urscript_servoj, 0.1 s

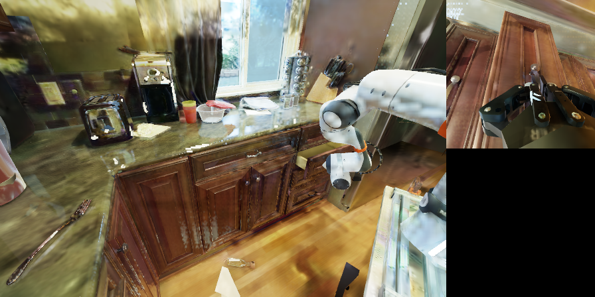R joints -19 81 -27 -100 -133 119 93, 323 -585 -287, 22 -96 -15, -29 9 -95, 10. Camera 205 602 336, 62 -62 -48, -72 -70 -3
servoj([-0.3351, 1.4077, -0.4748, -1.7421, -2.3208, 2.0783, 1.6263])
rq_move(227)

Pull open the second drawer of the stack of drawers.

servoj([-0.3122, 1.3738, -0.4650, -1.9158, -2.2903, 2.0237, 1.6683])
rq_move(254)
